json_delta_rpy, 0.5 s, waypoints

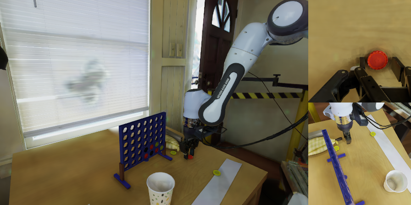R 522 -102 12, 0 0 -100, 40 92 0, 47. Camera 363 636 479, 43 -87 -25, -89 -45 1

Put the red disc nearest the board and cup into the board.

{"arm": {"position": {"x": 0.3, "y": 0.3, "z": 0.0}, "rotation": {"roll": 0.0, "pitch": 0.0, "yaw": 0.1}, "grip": 0.08}}
